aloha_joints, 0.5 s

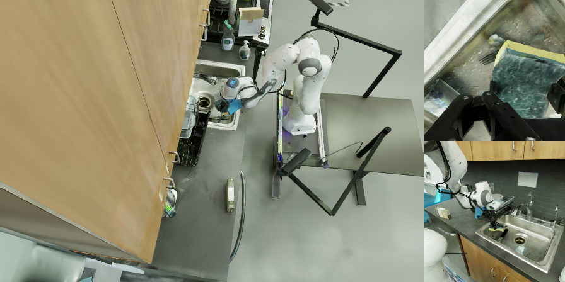R joints 10 -1 -12 -148 -21 152 67, 466 -32 180, 10 -17 -98, 78 62 -3, 59. Camera 508 1063 1856, 1 -45 -89, -100 -4 1
[0.167, -0.026, -0.202, -2.586, -0.371, 2.653, 1.170, 0.66]

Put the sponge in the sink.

[0.110, 0.235, -0.223, -2.491, -0.283, 2.768, 1.208, 0.20]
